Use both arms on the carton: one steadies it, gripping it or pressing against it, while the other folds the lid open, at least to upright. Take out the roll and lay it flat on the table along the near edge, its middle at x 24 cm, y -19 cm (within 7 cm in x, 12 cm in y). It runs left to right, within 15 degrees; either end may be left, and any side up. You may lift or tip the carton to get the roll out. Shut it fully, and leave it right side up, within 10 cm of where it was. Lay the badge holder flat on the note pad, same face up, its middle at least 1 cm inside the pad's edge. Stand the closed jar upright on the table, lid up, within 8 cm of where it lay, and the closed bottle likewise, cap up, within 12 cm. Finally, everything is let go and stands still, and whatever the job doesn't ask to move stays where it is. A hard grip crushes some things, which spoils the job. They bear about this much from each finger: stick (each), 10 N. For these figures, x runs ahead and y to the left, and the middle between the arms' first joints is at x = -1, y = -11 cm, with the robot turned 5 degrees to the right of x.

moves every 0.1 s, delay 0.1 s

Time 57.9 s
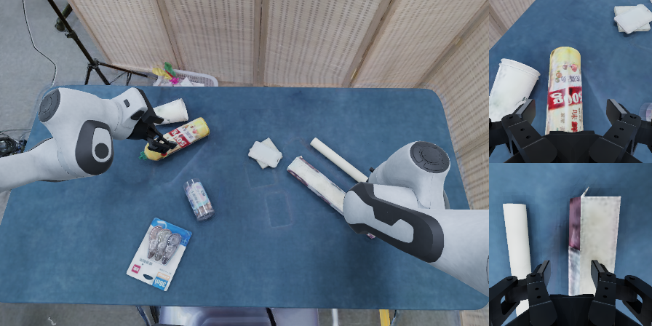C568 R583709306499600502432501427050e570565224 L445694353546585527550500414085e384584243

R501487543
R497495549
R495506553498502502500
R496516552497502502500
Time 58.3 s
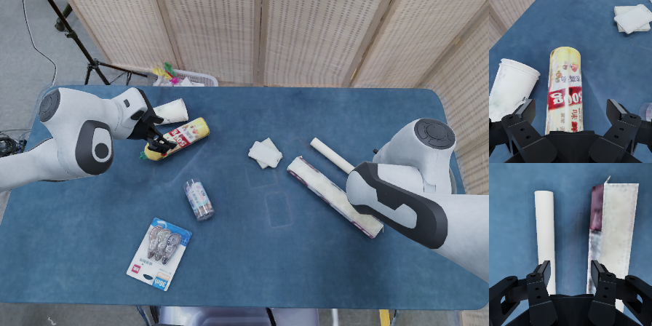C568 R583702316501600503432503427050e569566225 L445694353546585527550500414085e384584243

R499521546497502502500
R503528533496502501500
R505531522496502500500
R505530513496501500500
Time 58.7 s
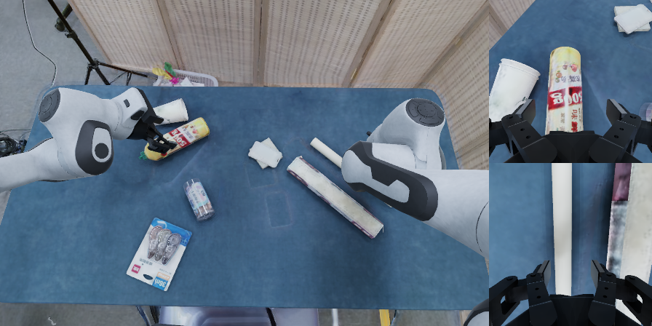C568 R582705327499600504431502427050e571571233 L445694353546585527550500414085e384584243

R505527508497501499500
R504523507
R504519508
R503517508
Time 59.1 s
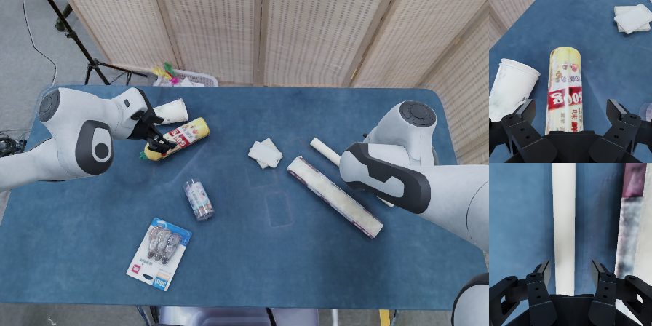C568 R582711328498600501431500427050e573575237 L445694353546585527550500414085e384584243

R503517508
R504517508
R504518508
R504515508
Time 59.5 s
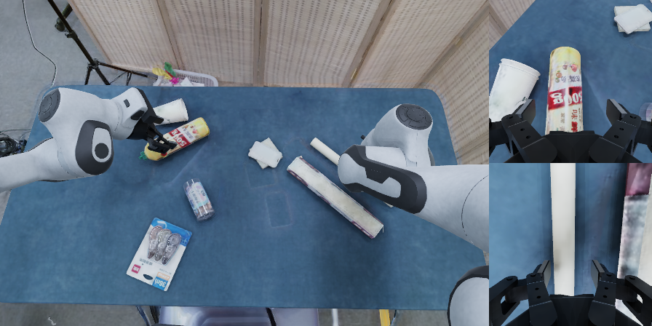C568 R582714328499600501432500427050e574576238 L445694353546585527550500414085e384584243

R504512508
R504510508
R504508508
R503507507
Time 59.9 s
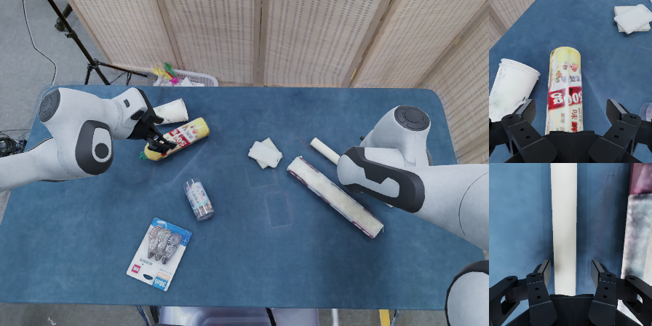C568 R582716329499600501431500427050e574578240 L445694353546585527550500414085e384584243

R502506505
R501504502
hold
R500499498
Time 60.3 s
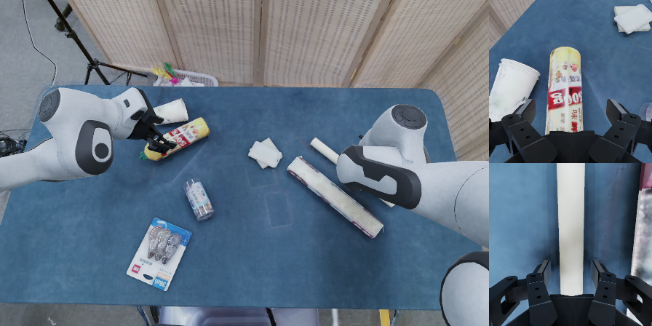C568 R583718331499600501431500428050e575580242 L445694353546585527550500414085e384584243

R500497498
R500497497
R500497497
R500497497
R500497497
R500497498
R500497498
R500497498
R500497498
R500497498
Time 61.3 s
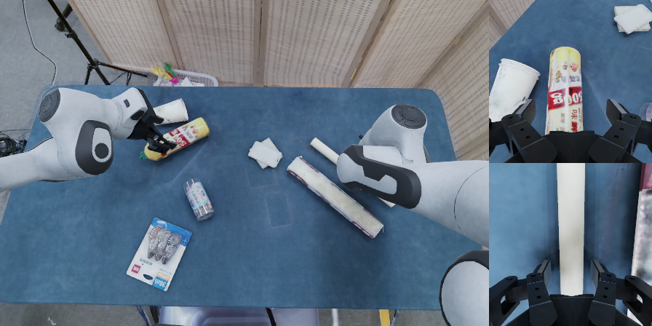C568 R583718330500600501431500428050e575580242 L445694353546585527550500414085e384584243

R499498498
R499499498
R499500498
R498501498
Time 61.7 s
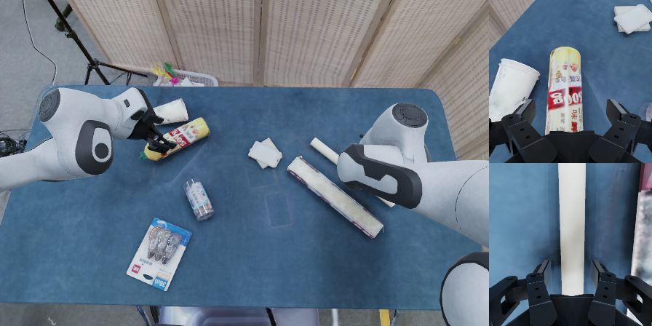C568 R583717330500600501431500428050e574579241 L445694353546585527550500414085e384584243

R498501498
R499501498
hold
hold
hold
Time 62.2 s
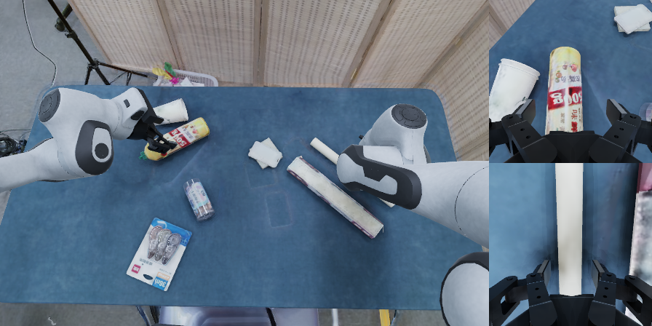C568 R583718330500600500431500428050e574579241 L445694353546585527550500414085e384584244

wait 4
R500500501501500501460
R500500501501500501460
R500500501501500501460
R500500501500500501468
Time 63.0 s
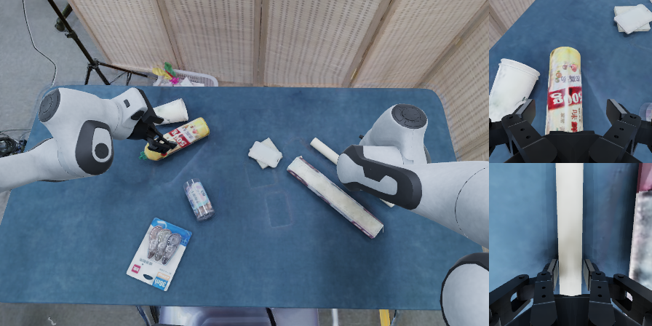C568 R583717330500600501431500428028e574579241 L445694353546585527550500414085e384584244

R500501500500500501476
R500500500500500501476
R500500500500500501476
hold
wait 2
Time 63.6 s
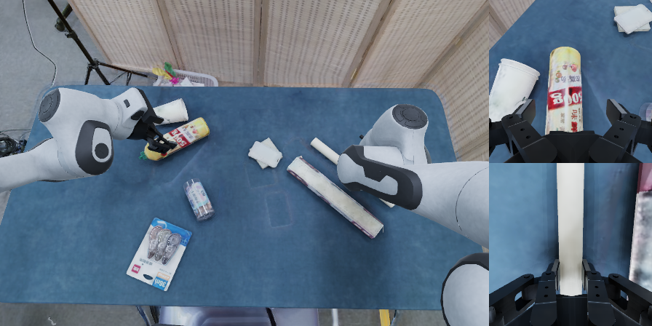C568 R583717330500600501431500428025e574579241 L445694353546585527550500414085e384584244

hold
hold
hold
R499486501
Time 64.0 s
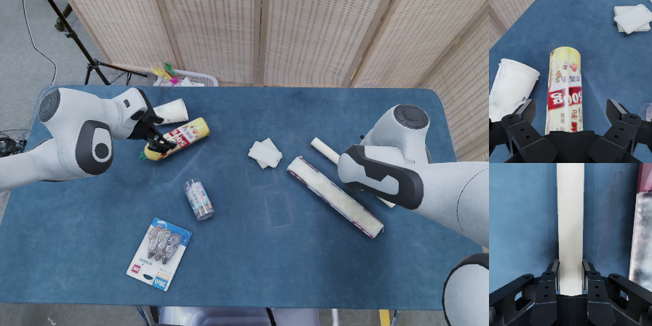C568 R583717330499600501431500428025e575579241 L445694353546585527550500414085e384584244

R499472501
R498461499
R498453495
R489458483499497498490
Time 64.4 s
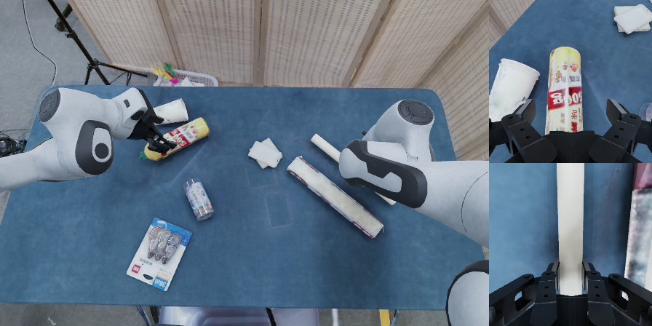C568 R583712331498600502431500428025e574577239 L445694353546585527550500414085e384584244

R479466472499493498490
R480479471498494499490
R476489466498493499490
R475494465499492499490
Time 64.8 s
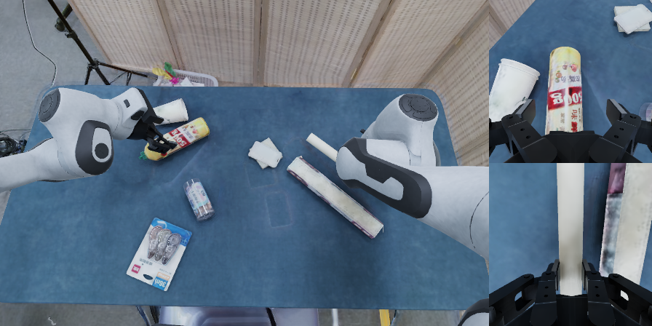C568 R577703326498600502435500424025e570570232 L445694353546585527550500414085e384584244

R472497463499491499490
R479497472500493499490
R478496472501493499490
R476495472501492499490
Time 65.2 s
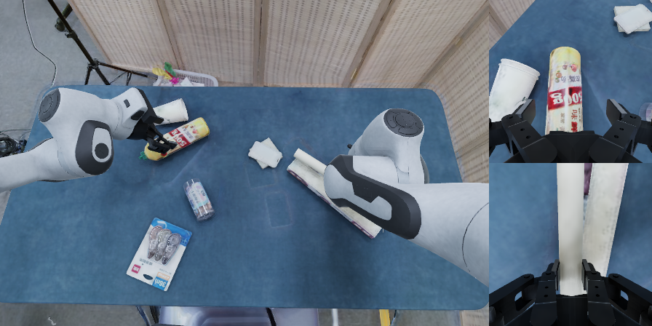C568 R569703317498600499441498419025e566566227 L445694353546585527550500414085e384584244

R472495468501491499490
R478494475501493498490
R476494474502493498490
R474494473502492498490
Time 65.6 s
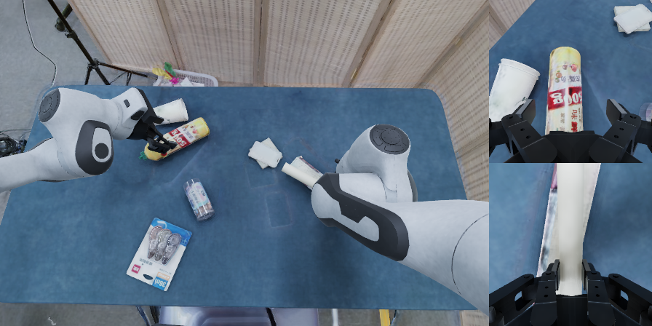C568 R561704308498600499448498415025e562563223 L445694353546585527550500414085e384584244

R470494469502490499490
R476494476502492499490
R476493475502492498490
R474493474502492498490
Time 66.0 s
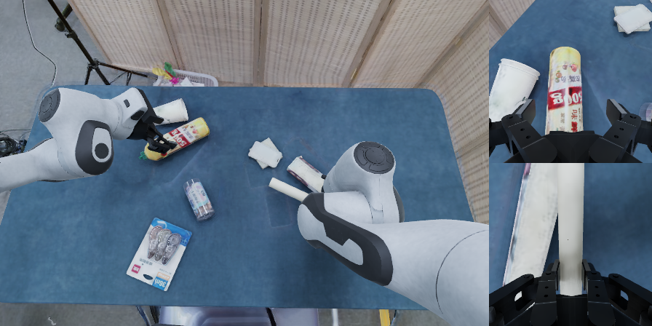C568 R553705300497600499456498410025e558561218 L445694353546585527550500414085e384584244

R470494471502491499490
R476494477502493499490
R475493476502492498490
R474493475502491498490
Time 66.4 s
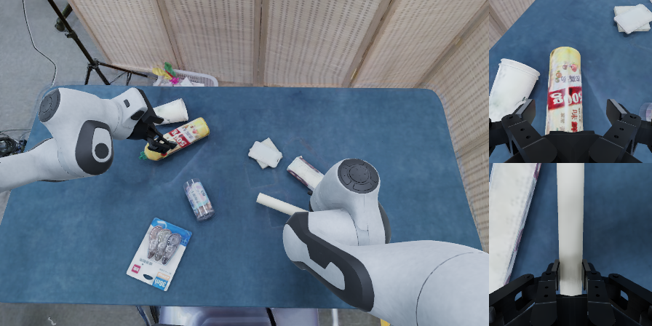C568 R545705292497600499463498407025e554559213 L445694353546585527550500414085e384584244

R469493472502490498490
R475493479502492498490
R474493477502492498490
R473493476503492499490
